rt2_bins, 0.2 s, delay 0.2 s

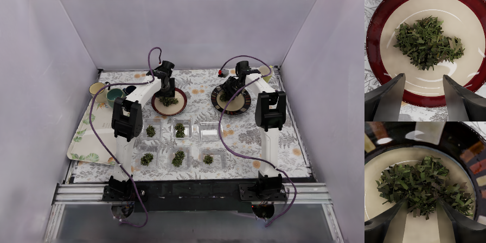R 531 -221 27, 35 38 -86, 76 -65 2, 35. L 489 135 83, 47 0 -88, 0 -100 -1, 48. Camera -183 28 944, 51 2 -86, 0 -100 -2

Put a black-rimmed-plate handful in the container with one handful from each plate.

0 126 129 138 129 123 127 158 128 128 128 128 128 128 109
